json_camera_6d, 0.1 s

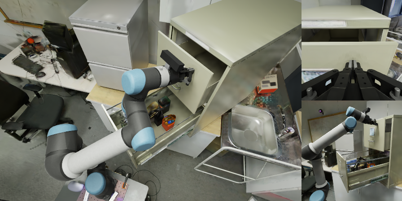R 164 -122 626, 78 -23 58, 55 68 -48, 1. Camera 1150, 0 -57 -82
{"arm": {"position": [0.164, -0.122, 0.626], "rotation": [0.283, -0.692, -0.664, 0.553, 0.683, -0.477], "gripper": 0.001}}

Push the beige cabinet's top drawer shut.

{"arm": {"position": [0.178, -0.130, 0.631], "rotation": [0.281, -0.691, -0.666, 0.553, 0.683, -0.477], "gripper": 0.000}}
